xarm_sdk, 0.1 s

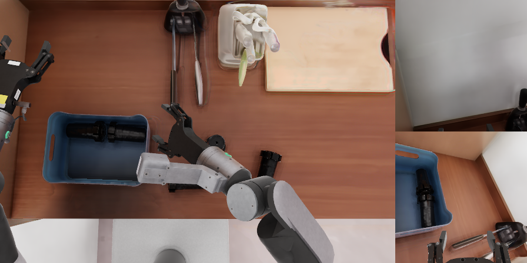R 439 -41 194, 57 62 -54, 81 -32 49, 65. L 571 207 288, 96 -16 -23, -17 -99 0, 70. Camera 320 -111 849, 16 0 -99, 0 -100 0
right.set_servo_cartesian([439.4, -41.1, 193.7, 137.7, -43.2, 100.7])
right.set_gripper_position(791)
left.set_servo_cartesian([571.2, 206.6, 288.2, -179.7, -76.7, -10.0])
left.set_gripper_position(850)

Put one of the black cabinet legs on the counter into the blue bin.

right.set_servo_cartesian([432.6, -89.9, 190.3, 138.0, -51.5, 94.0])
right.set_gripper_position(792)
